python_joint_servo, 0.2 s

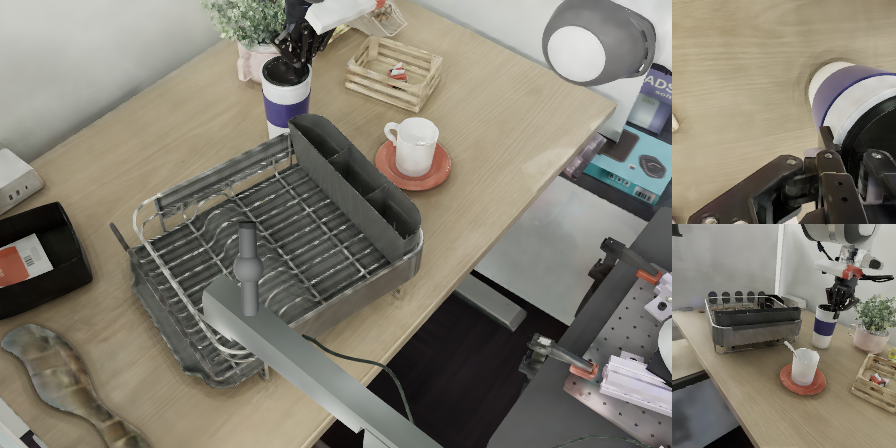R joints 0 53 -1 -59 6 113 5, 781 10 148, 1 7 -100, 16 98 7, 11. Camera 102 780 988, 38 -50 -78, -78 -63 2
arm.servo_j([-0.003, 0.917, -0.014, -1.034, 0.097, 1.970, 0.093])
arm.gripper.move(0.011)

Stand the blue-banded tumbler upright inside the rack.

arm.servo_j([0.016, 0.815, -0.018, -1.041, 0.088, 1.909, 0.124])
arm.gripper.move(0.000)
